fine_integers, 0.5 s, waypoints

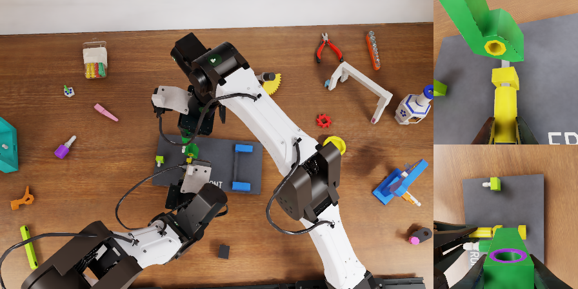R 365 80 156, -10 34 -94, 97 -16 -16, 28. L 285 87 36, 78 5 -62, -13 -96 -23, 16. Camera 33 35 906, 36 -2 -93, -4 -100 1
36511,7996,15649,-21609,-17860,-2018,2805,28532,8747,3597,-26753,3284,-12829,1617

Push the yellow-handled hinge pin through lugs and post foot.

36526,8005,15672,-21608,-17860,-2024,1414,27173,8726,3592,-26543,3538,-12755,112
